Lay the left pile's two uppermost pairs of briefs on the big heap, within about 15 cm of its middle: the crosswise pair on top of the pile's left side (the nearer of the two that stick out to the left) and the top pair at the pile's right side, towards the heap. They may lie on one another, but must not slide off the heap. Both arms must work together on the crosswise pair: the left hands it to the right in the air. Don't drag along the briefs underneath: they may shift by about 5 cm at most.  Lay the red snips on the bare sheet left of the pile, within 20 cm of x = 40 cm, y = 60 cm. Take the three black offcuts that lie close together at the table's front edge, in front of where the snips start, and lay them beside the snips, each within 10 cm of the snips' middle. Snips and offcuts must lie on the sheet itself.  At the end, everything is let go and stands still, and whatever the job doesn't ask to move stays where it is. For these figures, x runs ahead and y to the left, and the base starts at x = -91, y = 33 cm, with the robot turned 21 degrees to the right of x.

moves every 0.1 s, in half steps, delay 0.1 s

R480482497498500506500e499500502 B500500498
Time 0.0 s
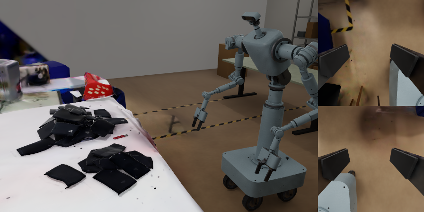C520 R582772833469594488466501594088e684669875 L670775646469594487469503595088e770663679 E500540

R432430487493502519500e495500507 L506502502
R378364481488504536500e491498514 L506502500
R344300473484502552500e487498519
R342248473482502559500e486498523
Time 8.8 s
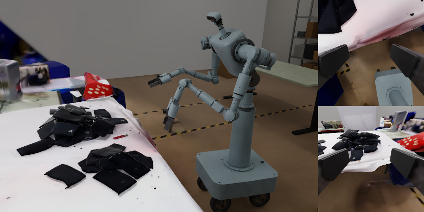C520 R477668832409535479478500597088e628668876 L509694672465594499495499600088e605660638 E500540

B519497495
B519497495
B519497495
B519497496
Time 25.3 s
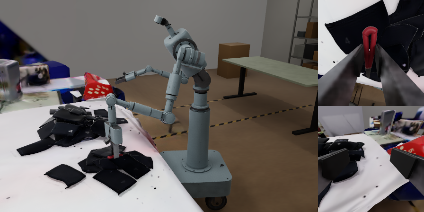C520 R401668857407535494493500600088e557668876 L445706576505600492445509583021e515656617 E500566

L643554284502482494490e544472438
L662548299504484496490e544468440
L671542322506486500490e539466444
L665534352506486504490e537466448
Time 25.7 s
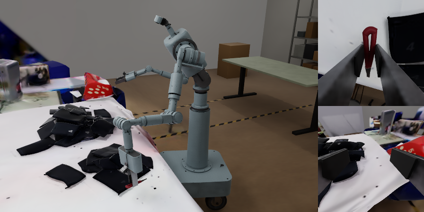C520 R401668857407535494493500600088e557668876 L473716537508600496438508578021e523651606 E500566

L649530383504488508490e535466454
L628526411503492510490e530470462
L602520438504494508490e522472469
L573514460502494506490e515478477
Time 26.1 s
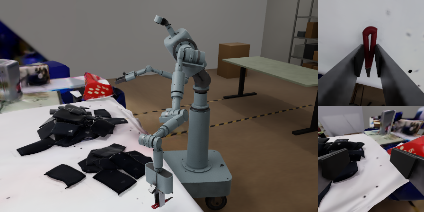C520 R401668857407535494493500600088e557668876 L504722513502600499432502574021e530644597 E500566

L539508478e509488487
L514502493e502494494
hold
hold
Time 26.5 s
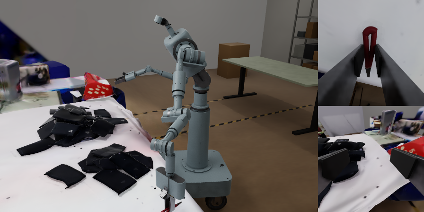C520 R401668856407535493493500600088e557668876 L513724509500600500430500572021e533642594 E500566

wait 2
L500510500
L500520500
L500516502
L498510500
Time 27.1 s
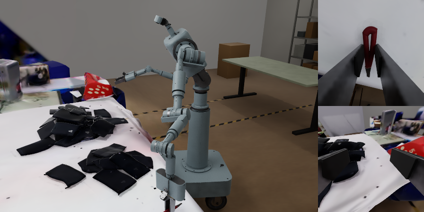C520 R401668856407535493493500600088e557668876 L513727508500600499430500571021e533642594 E500566

L498512500
L500512500
L500512500
L500506502500500502521
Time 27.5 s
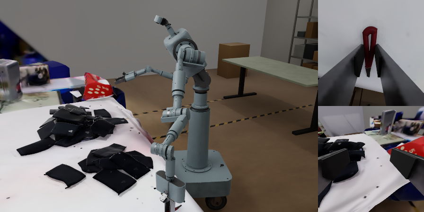C520 R401668856407535493493500600088e557668876 L513729508500600500430500571021e532641594 E500566

L500500502500500502521
L500500500500500500513
hold
hold
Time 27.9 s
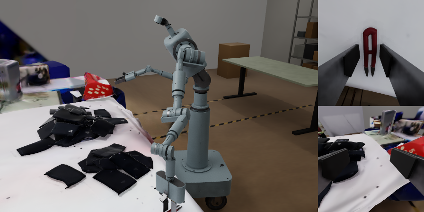C520 R401668856407535493493500600088e557668876 L512729508499600499430500572042e532641594 E500566

hold
L498490500
L498482500
L500480498
L500478500
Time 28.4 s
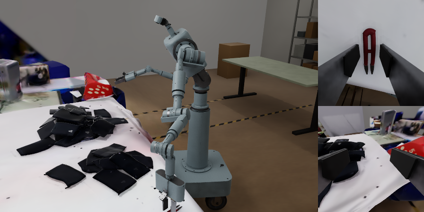C520 R401668856407535493493500600088e557668876 L512727508499600499430500572042e532642594 E500566

L500478500
L500480498
L500488500
L498498500
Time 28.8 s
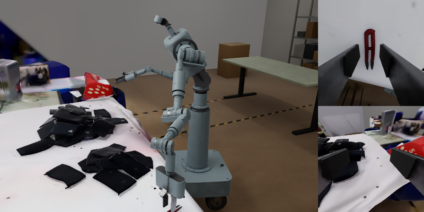C520 R401668856407535493493500600088e557668876 L512722508499600499431500572042e533642594 E500566

hold
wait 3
L494498504500504498500e498500500
L479494515500510496500e496504506
L458490529500520494500e491512511
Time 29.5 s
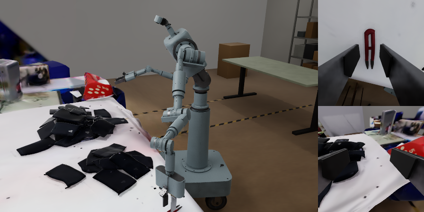C520 R401668856407535493493500600088e557668876 L511722509500600499432501573042e533642595 E500566

L435486548503530490500e487518519
L411484570503538486500e482522525
L392482593501548486500e478528535
L378482620503554488500e475534540
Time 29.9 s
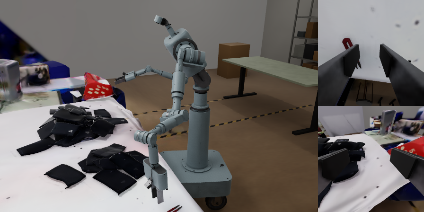C520 R401668856407535493493500600088e557668876 L496718521509600500452504588042e530646599 E500566

L368480650505558488500e473532544
L366476676505564490500e469532548
L373474698507568492500e468534554
L388468713506568494500e466530556
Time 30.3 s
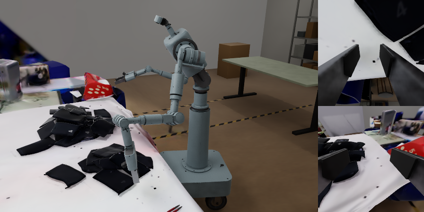C520 R401668856407535493493500600088e557668876 L468713556517598497496504600042e524653609 E500566

L407460720508568499500e468528558
L430456720508566501500e468526558
L452452709508562503500e470522556
L472450689508556503500e473518552
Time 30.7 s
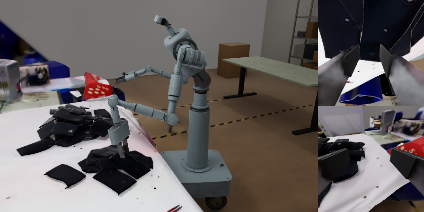C520 R401668856407535493493500600088e557668876 L450704603517598494546498589042e517659621 E500566

L488454660508548505500e475514546
L496460626508538505500e481512539
L502470590504528502500e486508529
L503482552502516502500e493504518
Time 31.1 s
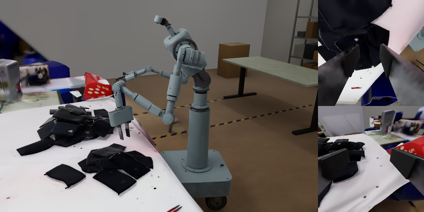C520 R401668856407535493493500600088e557668876 L447695635513599494572495569042e512662630 E500566

L501494520502506502500e498502506
hold
hold
hold
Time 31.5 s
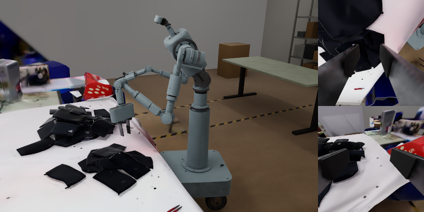C520 R401668856407535493493500600088e557668876 L447693640511599494576495565042e512663634 E500566

hold
L501514518500504498500e503506510
L508556571500510498500e515522543
L519598637500518498500e535538584
L536620697502526498500e551544615
L549614738506532502500e561540636
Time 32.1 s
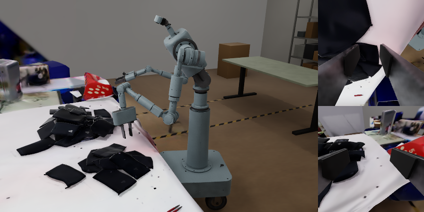C520 R401668856407535493493500600088e557668876 L449708660511599493582495558042e517668644 E500566

L558588756510534507500e567528641
L556552744513532511500e562514630
L547520701513526513500e551504604
L530504624507516508500e532500564
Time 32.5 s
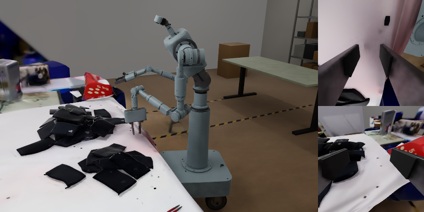C520 R401668856407535493493500600088e557668876 L460724712503600498593498536042e529673671 E500566

L513500549504506502500e512498527
L503500510
hold
hold
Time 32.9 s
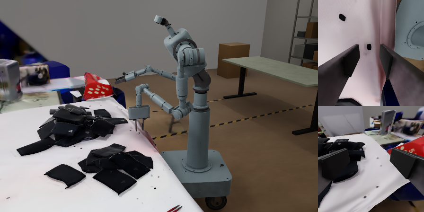C520 R401668856407535493493500600088e557668876 L462724723500600500595500531042e532673678 E500566

hold
L498510500500500500492
L498520500500500500492
L500520500e484502471
L500520500e480502465
L498514498
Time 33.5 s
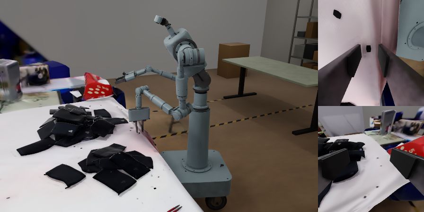C520 R401668856407535493493500600088e557668876 L462729723500600501595500532035e531674675 E500566

L500510498
L500510500
L500510500e483500477
L500506500500500500465e483500477
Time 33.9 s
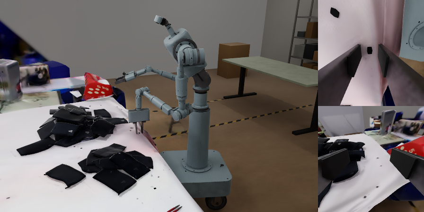C520 R401668856407535493493500600088e557668876 L462730723500600501595500532035e530674673 E500566

L498502498500502500465
L500500500500504500483
L500498500498502500491
L500500500500500500491
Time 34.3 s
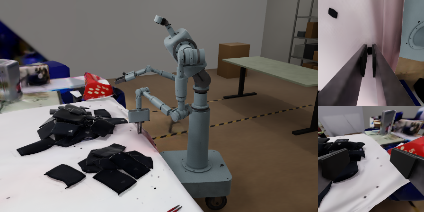C520 R401668856407535493493500600088e557668876 L462731723500600501595500531010e529674670 E500566

L502500500500500500491
L500490500
L500480500
L500476500
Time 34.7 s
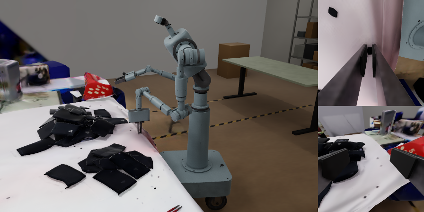C520 R401668856407535493493500600088e557668876 L462730723500600500595500531010e528673670 E500566

L498476500e485498491
L498476502e483498489
L498476500
L500486500
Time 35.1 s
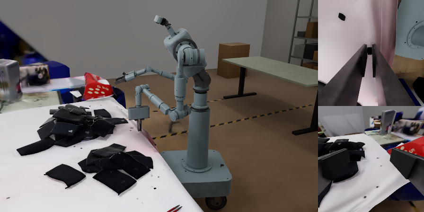C520 R401668856407535493493500600088e557668876 L462724723500600500595500531010e526673670 E500566

hold
hold
hold
L497502482498492500491e504500496
L491502429490474499491e509502487
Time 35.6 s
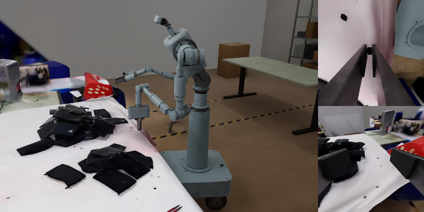C520 R401668856407535493493500600088e557668876 L462723723500600500595500532010e526673669 E500566

L487502361480450497491e516504473
L496498305470430496491e524504463
L515488268464418498491e531504456
L542474250458408499491e535502452
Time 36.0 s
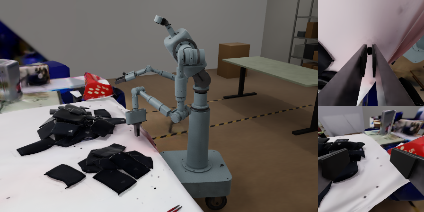C520 R401668856407535493493500600088e557668876 L461722689506598483573507568010e529674664 E500566

L572458248454402499491e537500452
L593444269456404501491e537498452
L605438304458412503491e535498458
L602438348462426502491e530496466
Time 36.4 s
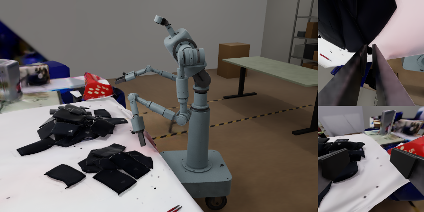C520 R401668856407535493493500600088e557668876 L478712637526589462510536593010e537674654 E500566

L585448395470444500491e522496473
L552468441482466501491e513498485
L517490479494488502491e506500494
L502500496
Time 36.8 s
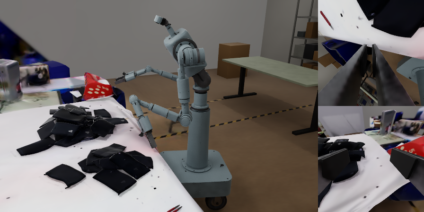C520 R401668856407535493493500600088e557668876 L493703617541582459477553582010e541673649 E500566

hold
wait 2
L499502492e498500496
L496510468498498498491e497496484
L494522435498496496491e492492467
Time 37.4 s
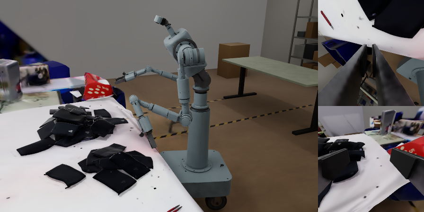C520 R401668856407535493493500600088e557668876 L493704614541581458477554581010e541673646 E500566

L494530401500492494491e487488453
L500536374500488494491e484484443
L505538352502484498491e484478433
L516536339506478502491e483474427
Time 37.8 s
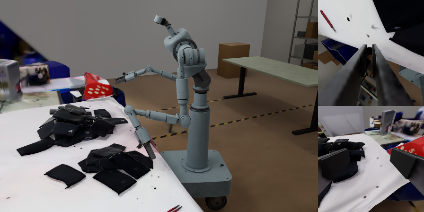C520 R401668856407535493493500600088e557668876 L492711592546580462473554580010e539670637 E500566

L529534331510474507491e481468425
L537532332511470515491e481464425
L540526340513466523491e483460425
L539522354514466529491e483456427
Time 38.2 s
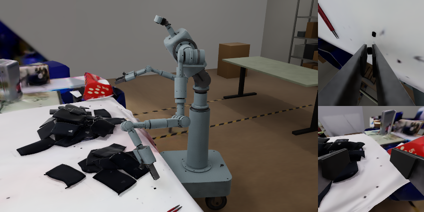C520 R401668856407535493493500600088e557668876 L498719556545587478453544577010e535663621 E500566

L532516370512464535491e486456433
L523512387510466539491e488458441
L512508405507470541491e489460449
L501504424506472538491e493464457
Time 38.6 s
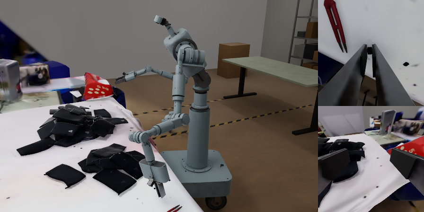C520 R401668856407535493493500600088e557668876 L504724529522597495426520565010e532654608 E500566

L496500440504476532491e494470466
L495498458502482524491e496476476
L496496476501490514491e497488486
L499498492500498506491e498496496
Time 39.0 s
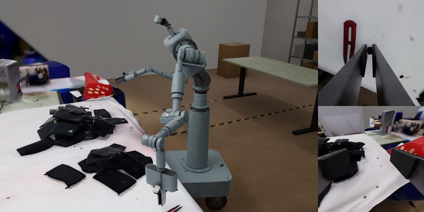C520 R401668856407535493493500600088e557668876 L504724518501600499415501552010e531648601 E500566

hold
hold
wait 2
L500510500
L500518500
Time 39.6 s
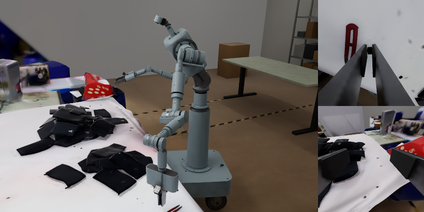C520 R401668856407535493493500600088e557668876 L504724517499600499414500552010e531648601 E500566

L500516500
L500514500
L500512500
L500512502
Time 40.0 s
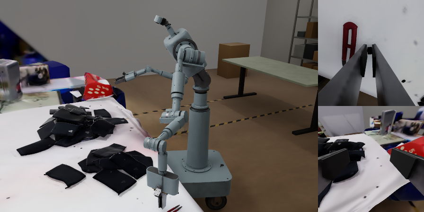C520 R401668856407535493493500600088e557668876 L504727516499600499414500551010e531648601 E500566

L500512502
L500506500500500500525
L500502500502500500525
L500500500500500500513
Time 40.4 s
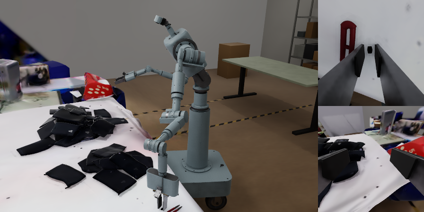C520 R401668856407535493493500600088e557668876 L504730517499600500414499551034e531648601 E500566

hold
hold
hold
L498492500
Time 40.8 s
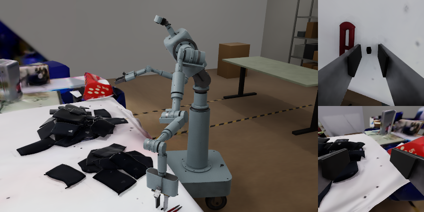C520 R401668856407535493493500600088e557668876 L504729517499600499414499552034e530648601 E500566

L498482500
L500480500
L500480500
L500480498
